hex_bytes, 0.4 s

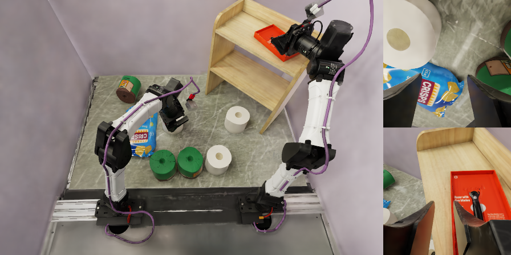R 316 470 649, -52 7 85, 86 1 52, 27. L -79 826 504, 23 96 16, 45 4 -89, 66. Camera 976, 2 86 51, 100 -2 0

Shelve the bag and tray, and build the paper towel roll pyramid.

80E6756908007FC80AAD28177209177F4881842394
